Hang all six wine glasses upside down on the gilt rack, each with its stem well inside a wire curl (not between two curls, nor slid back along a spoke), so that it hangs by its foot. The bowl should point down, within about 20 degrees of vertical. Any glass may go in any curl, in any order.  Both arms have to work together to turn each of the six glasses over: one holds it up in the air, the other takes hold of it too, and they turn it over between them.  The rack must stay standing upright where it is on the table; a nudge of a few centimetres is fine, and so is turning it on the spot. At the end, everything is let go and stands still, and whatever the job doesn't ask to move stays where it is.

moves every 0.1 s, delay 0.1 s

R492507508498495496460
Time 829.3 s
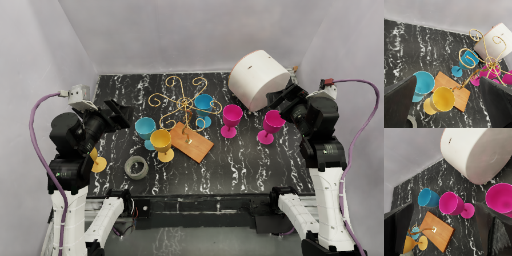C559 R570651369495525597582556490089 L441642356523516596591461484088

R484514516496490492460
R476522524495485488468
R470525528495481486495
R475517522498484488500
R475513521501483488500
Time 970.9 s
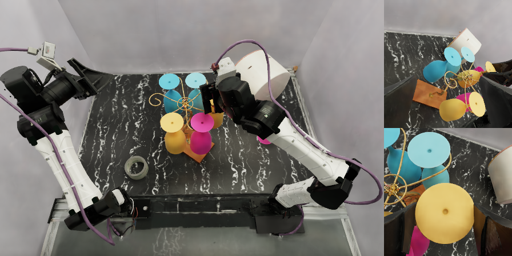C559 R516649375468539586593495537075 L432622370552511585573443463088

R497505498493500498490
R499504497495500499490
R500502497496500501490
R500500497497500501490
R499499497498500502490
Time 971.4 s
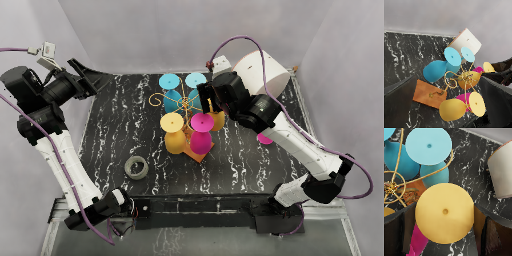C559 R515651375471545584593492536075 L432622370552511585573443463088

R498499498
R498500499
hold
hold
hold
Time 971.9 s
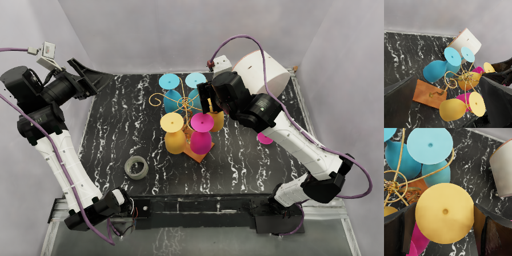C559 R515650375470546583593494536075 L432622370552511585573443463088

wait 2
R500506500499500502490
R500512500498500504490
R500517499497500506490
R501521499496500507490
R502514499498500509490
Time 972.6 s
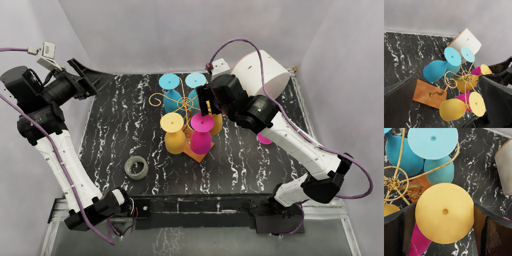C559 R513655374469549581593497538075 L432622370552511585573443463088

R503508499499500510490
R502503498500500508490
R502503499500500505490
R501503499500500503514
R502503500500500502514
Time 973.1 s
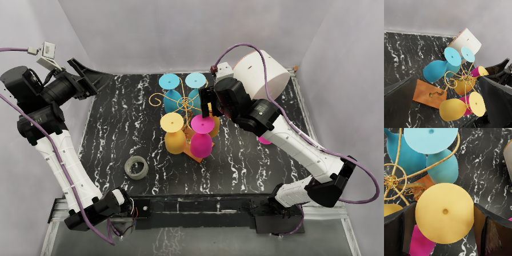C559 R514658374465548580593505537075 L432622370552511585573443463088

R503503500500500501513
R504503499
R504503499
R503502499
R502502499
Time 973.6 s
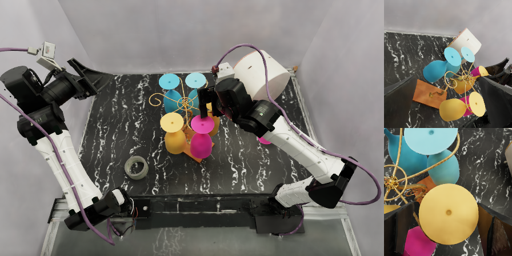C559 R514658374464547581593506537088 L432622370552511585573443463088

R501502499
R501502500
R503491493
R506479487
R521470484498503499500
R536462483496506499500
R546476490494510499500
